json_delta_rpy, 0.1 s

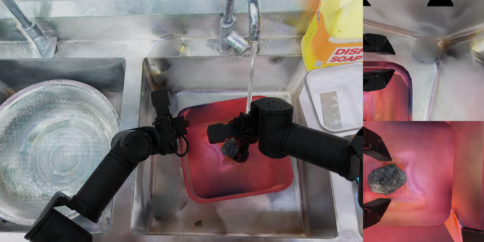R 452 -88 40, -3 14 -99, 98 21 0, 80. L 510 103 88, 38 -1 -92, 16 -98 7, 31. Camera 145 13 1100, 35 7 -93, 2 -100 -7

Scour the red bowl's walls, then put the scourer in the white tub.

{"right": {"position": {"x": -0.4, "y": 0.5, "z": -3.1}}, "left": {"grip": 0.28}}
